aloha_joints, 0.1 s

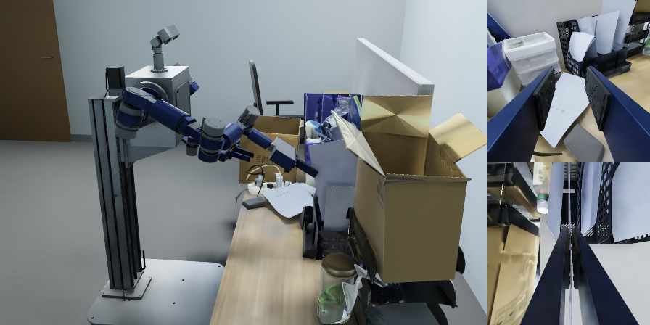R joints -19 65 12 -100 18 78 -106, 607 -215 338, 85 1 -53, -1 100 0, 2. L joints -41 -71 130 -128 108 24 -84, 336 207 241, 93 -33 -17, -36 -92 -16, 31. Camera 520 -1775 940, -10 93 -34, 99 10 0
[-0.715, -1.240, 2.272, -2.242, 1.887, 0.411, -1.463, 0.36, -0.333, 1.131, 0.218, -1.746, 0.316, 1.356, -1.850, 0.02]

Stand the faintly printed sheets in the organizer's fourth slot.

[-0.716, -1.246, 2.278, -2.234, 1.908, 0.417, -1.472, 0.34, -0.362, 1.154, 0.257, -1.551, 0.413, 1.216, -1.948, 0.00]
